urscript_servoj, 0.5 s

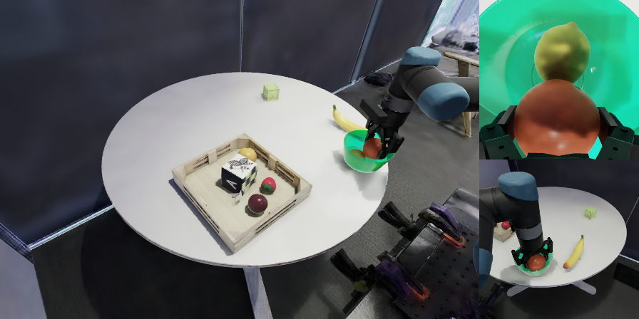R joints -219 -69 126 -147 -90 -99, 448 -185 69, 0 1 -100, 87 -50 0, 66. Camera 247 531 606, 55 -45 -70, -63 -78 1
servoj([-3.8167, -1.2022, 2.1991, -2.5660, -1.5660, -1.7212])
rq_move(57)

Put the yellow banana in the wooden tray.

servoj([-3.8063, -1.3057, 1.9931, -2.2588, -1.5666, -1.4610])
rq_move(12)
